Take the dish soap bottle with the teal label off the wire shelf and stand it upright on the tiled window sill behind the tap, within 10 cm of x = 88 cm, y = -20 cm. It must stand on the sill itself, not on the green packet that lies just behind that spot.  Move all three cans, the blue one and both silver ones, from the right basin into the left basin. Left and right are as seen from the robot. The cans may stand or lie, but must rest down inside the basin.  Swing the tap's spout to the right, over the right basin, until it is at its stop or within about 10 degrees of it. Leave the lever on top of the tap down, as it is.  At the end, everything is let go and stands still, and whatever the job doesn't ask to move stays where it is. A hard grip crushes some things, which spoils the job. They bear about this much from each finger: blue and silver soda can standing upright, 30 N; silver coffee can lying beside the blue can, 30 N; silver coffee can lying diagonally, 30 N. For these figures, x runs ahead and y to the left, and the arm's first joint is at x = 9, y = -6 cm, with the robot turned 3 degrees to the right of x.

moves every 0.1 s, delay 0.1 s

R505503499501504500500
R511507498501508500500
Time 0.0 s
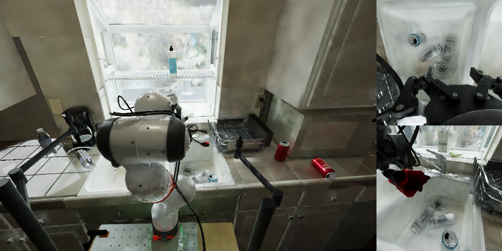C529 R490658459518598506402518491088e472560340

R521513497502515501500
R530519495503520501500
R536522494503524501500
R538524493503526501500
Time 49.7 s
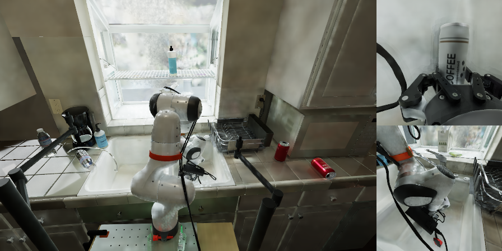C529 R494730464472595486404473508059e486569414

R519429505
R521419505
R514436500
R507458495497502499500
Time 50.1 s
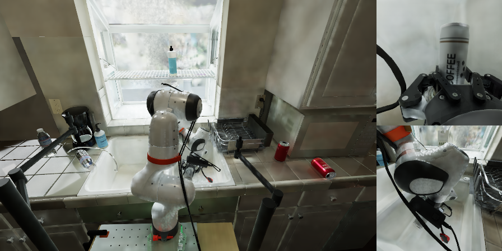C529 R500713469471595488404471506059e485564406

R501480490496501499500
R499493488496501499500
R499497488496501499500
R499497488496501499500
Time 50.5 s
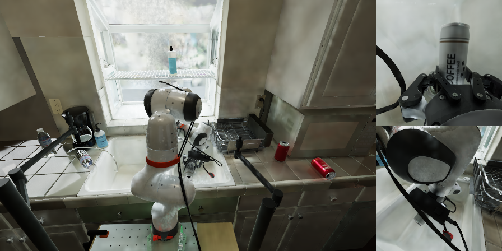C529 R500708469471595488404471506058e485562401

R500496490496501499500
R500496493
R499496497
R498496499
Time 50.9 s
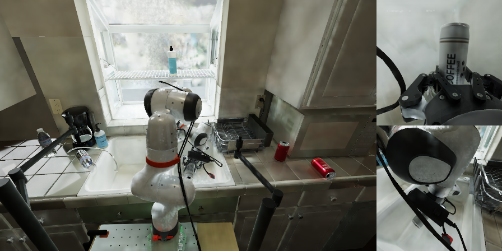C529 R501708466471594484404472508058e485562401

R498497500
R499498500
hold
hold
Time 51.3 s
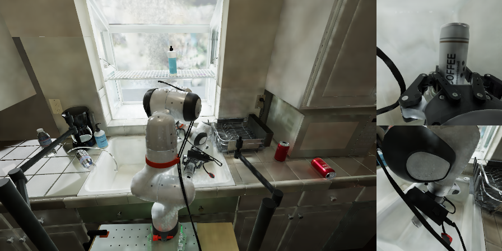C529 R500707466471595485404472508058e484561399

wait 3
R500489500
R500476500
R499454501
R498435502
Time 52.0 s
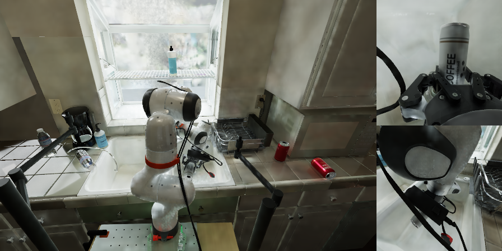C529 R500703465471594483404472508058e483560395

R493426502
R489425501502501499500
R480434499502502498500
R473443497501502497500
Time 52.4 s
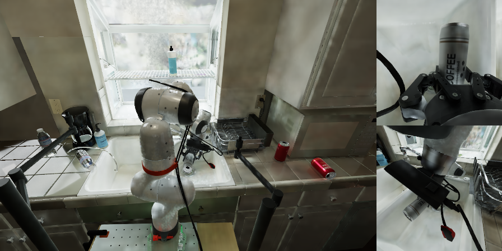C529 R498682465471595484404473509058e480556382

R462455495500503497500
R455464492500503496500
R452476491500503496500
R451484489500503496500
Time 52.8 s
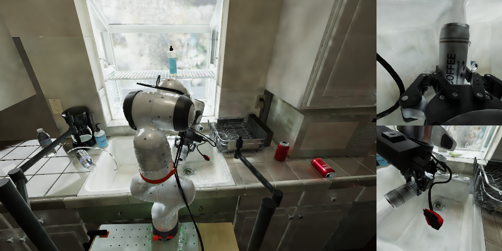C529 R486669464474595485404475512058e476555369

R455490490500503496500
R455494491500503497500
R453497492500504497500
R450498494501504498500
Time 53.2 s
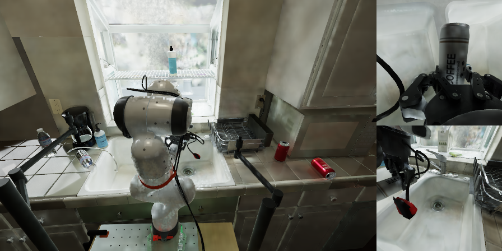C529 R473667460478596484403481514058e474555362

R460499497501504499500
R459500502502504499500
R457500506502504499500
R452501508502505499500
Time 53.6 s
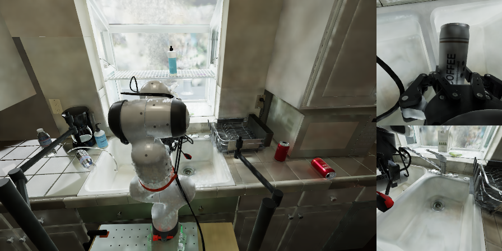C529 R461666458481597483403484517058e472555359

R448502512502505498500
R447502516502505498500
R449502520502504499500
R449501526501504499500
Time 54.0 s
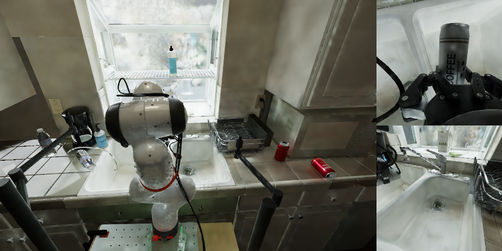C529 R448666458485598484403488520058e471555360

R449501532500504499500
R449502536500505500500
R450504541499504500500
R452505544499504500500
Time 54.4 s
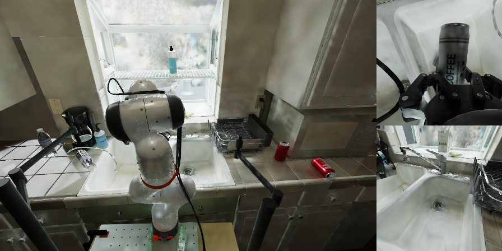C529 R436666464488598485403491524058e469555366

R453505547499504499500
R464505539
R465506540
R465506543499502500500
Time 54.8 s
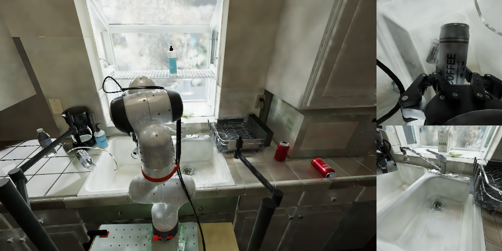C529 R427666472489598485404494527058e468555377

R461506547499502499500
R465506540
R464511540499502500500
R463514541498502500500
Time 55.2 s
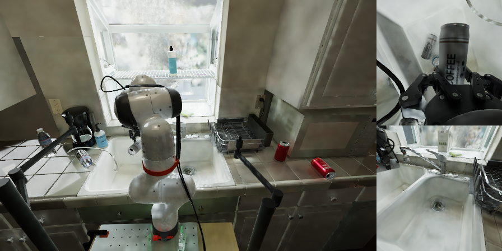C529 R419666481492599486404496529058e467557387

R464515541498502500500
R462521542498502500500
R462527542498502500500
R466526536498502500500
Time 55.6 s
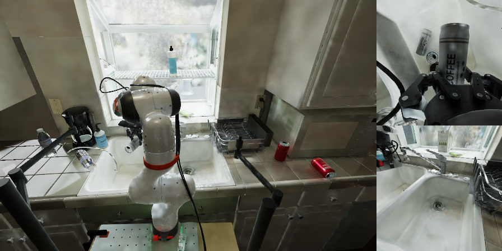C529 R412670490494599486405499531058e465561398

R468533534498502501500
R469538532498502501500
R473535528
R476541526
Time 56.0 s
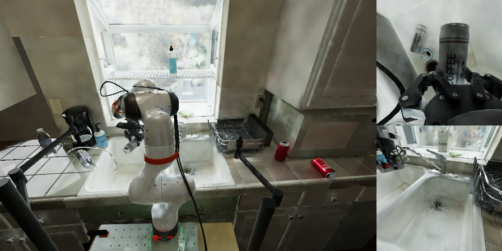C529 R407677497496599484405502533058e463566409

R478546524
R481546521
R483550518500501502500
R486553515
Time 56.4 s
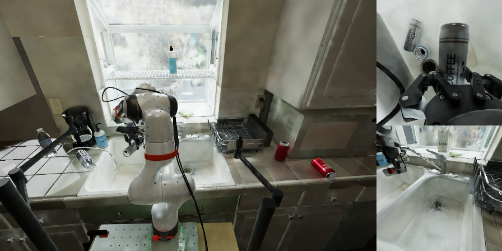C529 R404689500496599484406502533058e461572417

R487555513
R488544511
R489545510
R490546510
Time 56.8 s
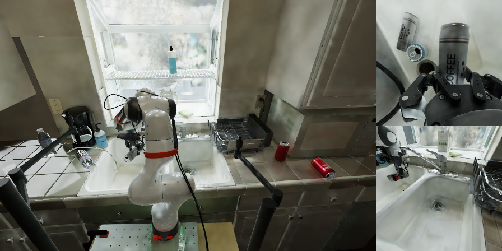C529 R403701501496599483406502533058e460577423

R491551510
R491545509
R491548508
R490551508
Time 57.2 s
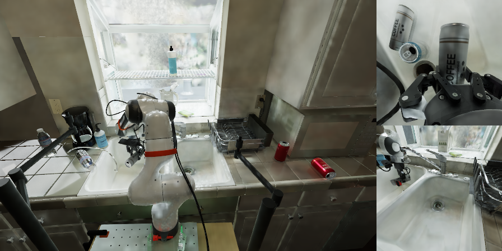C529 R403713501496599483406502533058e458582428

R490555508
R491547508
R491549508
R491547508
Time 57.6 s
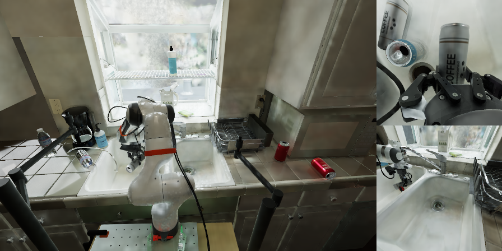C529 R403725501496599483406502533058e457588433

R491546508
R491543507
R491539507
R491533506
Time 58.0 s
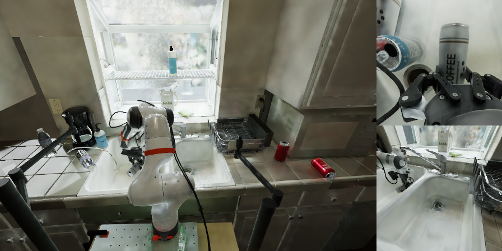C529 R402735502496599483406502533058e455594436

R491529506
R492525505
R492522505
R493521505
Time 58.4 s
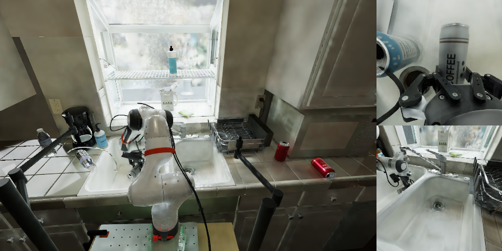C529 R402740502496598483406502533058e454597438

R493521505
R493521505
R493519504
R493517504
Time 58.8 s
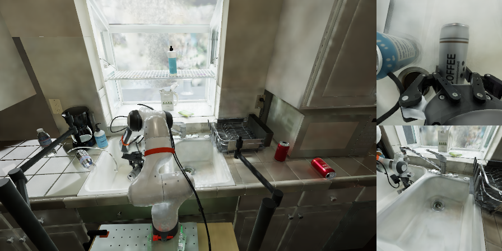C529 R402742502496598483406502533058e454599439

R493514504
R494513505
R494512505
R494512505
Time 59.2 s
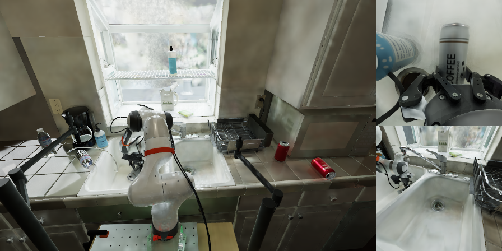C529 R401743502496599483406501533058e453600439

R495511503
R496508502
R497504501
hold
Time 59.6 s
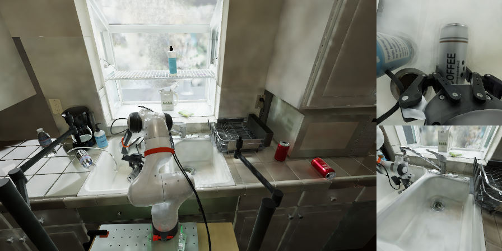C529 R400746503495599484406500533058e453602440

hold
hold
hold
R500500499499501500512
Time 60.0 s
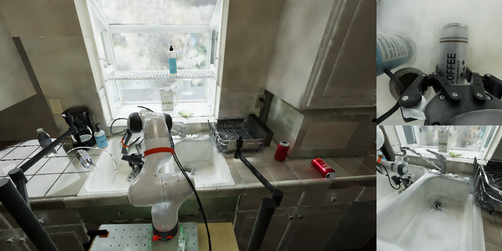C529 R400746503495599484406500533058e453602440

R501500499499501500512
R500500499499500500509
hold
R500485502
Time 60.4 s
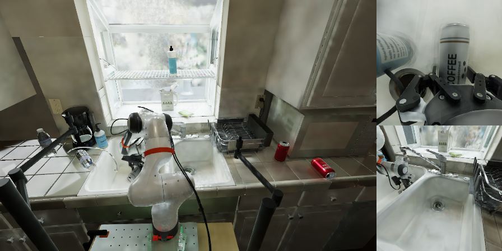C529 R400747503495599484406500534071e453602440

R501473503
R502450504500499500500
R504430502
R505415498501497500500
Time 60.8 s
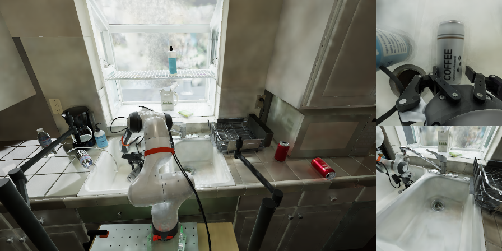C529 R400739506494599486406500534071e453598438

R506408493502496500500
R508431487501496500500
R510434482500496499500
R511434481500495499500
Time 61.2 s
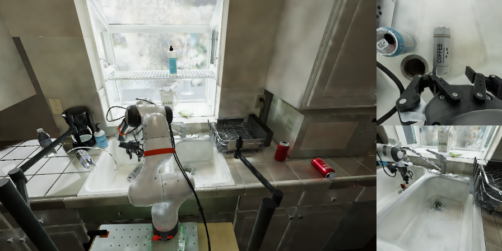C529 R398717509495599490406498533071e455587431

R510427482501494499500
R510419484502494499500
R514416485503493499500
R517417486504492499500
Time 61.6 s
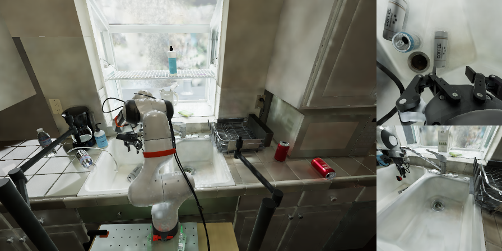C529 R398696510496600494405498530071e457577422

R524423490506490499460
R530428494507489499460
R538435499509488498460
R544439502510487497460
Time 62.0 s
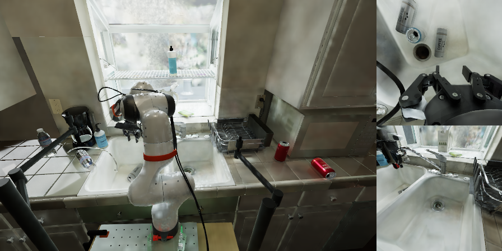C529 R403673512496600503403496523049e461568412

R552444507513485496460
R558448511515484495461
R563451516517483495470
R564453519518482495478
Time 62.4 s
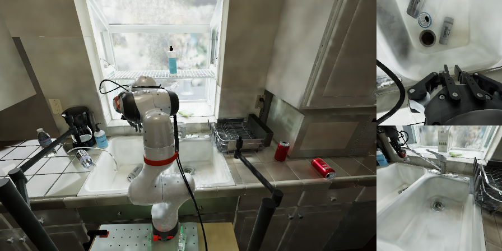C529 R415656519497599516401495510013e465562402

R562464512516484495488
R559474504513486495500
R548485496510489495500
R545495486507492496500
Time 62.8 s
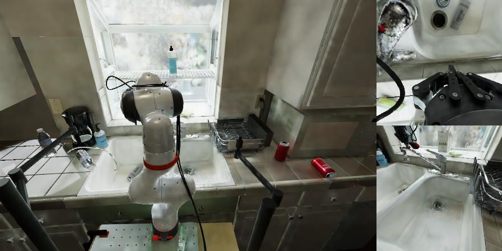C529 R432645525497595530400498498000e469559394

R545502478505493498500
R538504477503494498500
R536503468502495499500
R533501461502496499500
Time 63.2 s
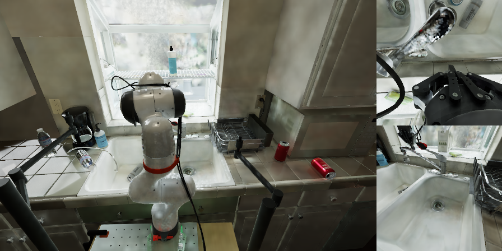C529 R443646522497594533400499495000e470557387

R531500453502496499500
R532499447502497498500
R526499455502497498500
R528499456503497498500
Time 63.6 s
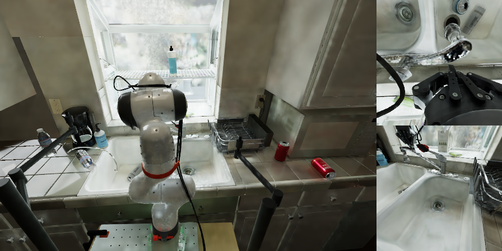C529 R450646512497594533400499495000e472555378

R532500457503497499500
R534502458503497499500
R541503457503497498500
R545503457503497498500
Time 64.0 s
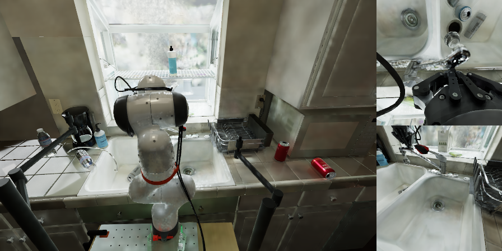C529 R457645504496594535400498494000e473555368

R544503459503497498500
R547503462503497498500
R549504465503497498500
R547504468502498498500
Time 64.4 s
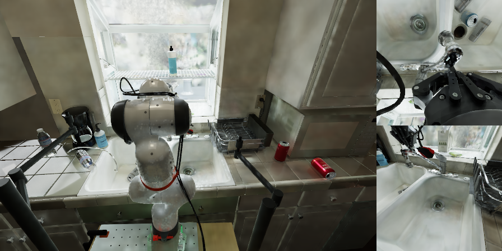C529 R469645497496593537400498494000e475556358

R549505472502498498500
R550505475502497498500
R548506478502497498500
R548506482502497498500
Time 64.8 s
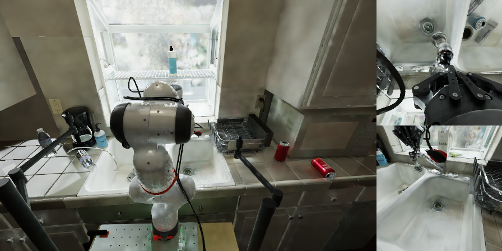C529 R482644493496592539400498494000e476556353

R545506486502497498500
R541506488502497498500
R534507490502497498500
R529505493502498498500
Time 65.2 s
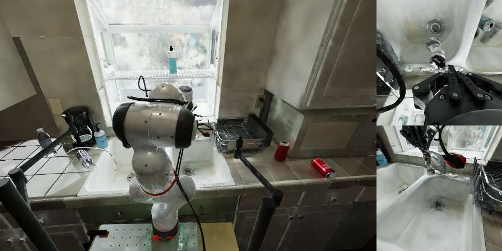C529 R493645491496591540400498494000e478557352

R525504495502498498500
R522504497502498498500
R521504498501497498500
R520504499501497497500
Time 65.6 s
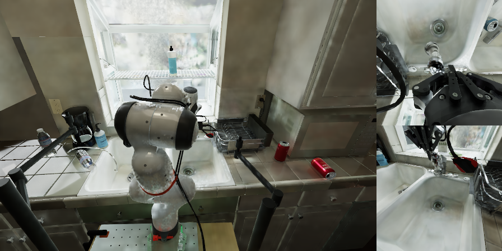C529 R498645491496591541400498494000e479557352

R519503500501497497500
R519502501501498497500
R519502501501498498500
R517502501501498498500
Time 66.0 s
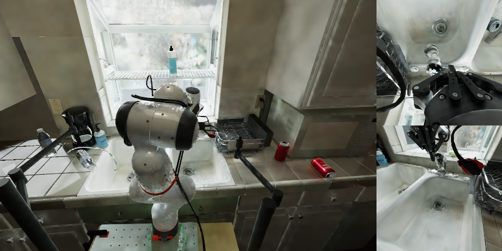C529 R501645491496591542400498494000e479557352

R515502500501498498500
R512502500501498497500
R510501500501498497500
R510501500500498497500
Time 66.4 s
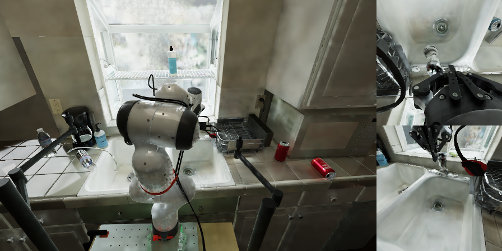C529 R502645491495591542400498494000e479557353

R510501500500498497500
R509501500500498497500
R507500500
R507500500
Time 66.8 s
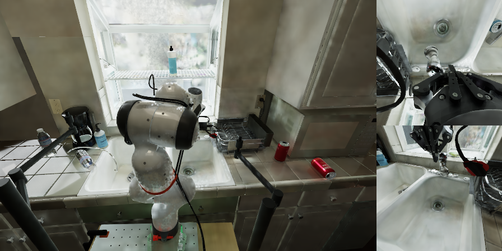C529 R503646491495591542400498492000e479557353

R507499500
R507499500
R507499500
R507499500
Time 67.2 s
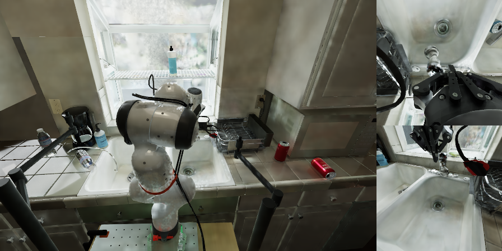C529 R503646491496591542400499492000e479557352

R501489499502500499500
R496478498504500499500
R487457502508501499500
R480436505512501500500
R474425513515501501500
R470423518517502502500
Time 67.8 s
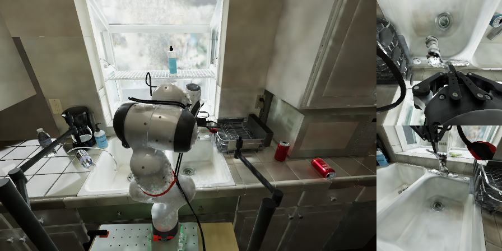C529 R501632494497586550400502492000e478558349

R469429527518502503540
R468435535518502503540
R466441543517501504540
R466444548517501504540
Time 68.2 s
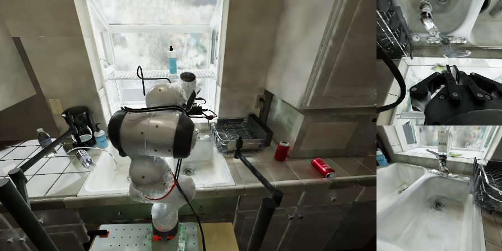C529 R494611504498575566400503493020e477558346

R466446552517501504540
R467446555517501504540
R466446556517501504540
R466445557517501504540
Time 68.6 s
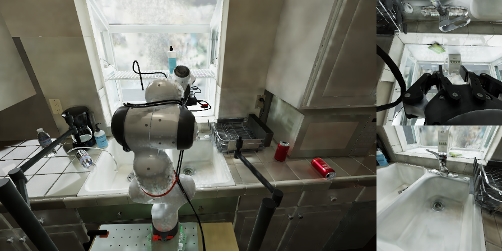C529 R488594518498560580400503494054e477557353

R466445557517501504533
R466444557517501504525
R466444558517501504516
R466444559517500504508
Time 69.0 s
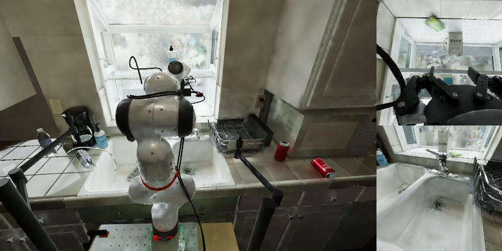C529 R481577534498544590400504496088e477555364

R468447561516500504500
R469449563516500504500
R473457561514500504500
R477464557512500504500
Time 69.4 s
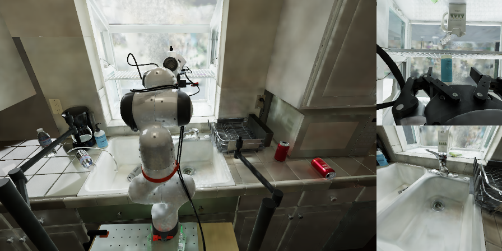C529 R475562550498529596400503498088e475556378

R481470552510500503500
R484477539507499503500
R485480534506499502500
R486483529505499502500
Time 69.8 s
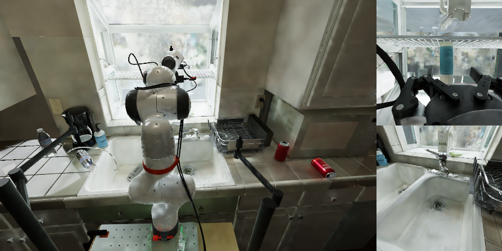C529 R473556562499521598400502498088e474558391

R487484526504499502500
R487487523504499502500
R487488520503499502500
R487490517503499502500
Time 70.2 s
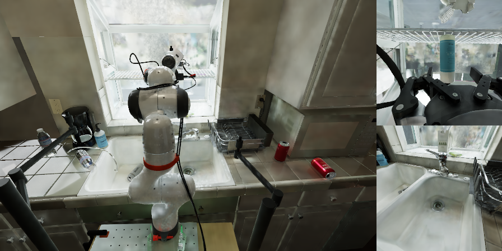C529 R473553569499517598400502499088e474560397

R487491514503499502500
R487492512502499502500
R487492512502499502500
R487492511502499502500
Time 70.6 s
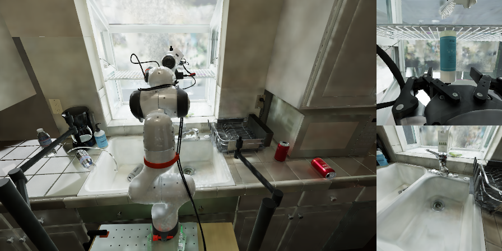C529 R472552572499515599400502499088e473561401

R488494509
R488495506
R488496503
R488496501
